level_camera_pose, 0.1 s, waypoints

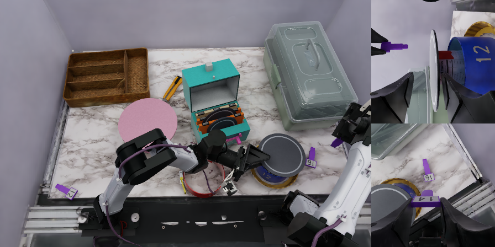R 462 695 345, 35 77 54, 84 -1 -54, 37. L 245 830 312, 92 8 -38, -9 100 -2, 41. Camera 956, -1 88 48, 100 1 0
R615674336535577554584499446037 L561707328592508462491600498041

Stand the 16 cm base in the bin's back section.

R615674336536576554584500445000 L562711328592510463487599495042
